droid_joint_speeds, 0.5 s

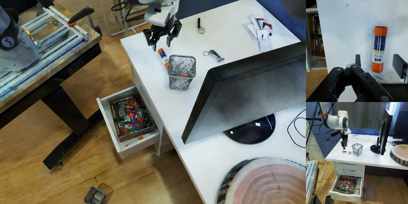R joints 13 30 31 -128 -31 151 95, 360 388 91, -2 0 -100, 44 90 -1, 56. Camera 692 -46 666, -30 35 -89, 75 66 0

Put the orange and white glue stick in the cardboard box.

[-0.03, 0.01, 0.02, 0.01, -0.03, -0.01, 0.02, 0.36]
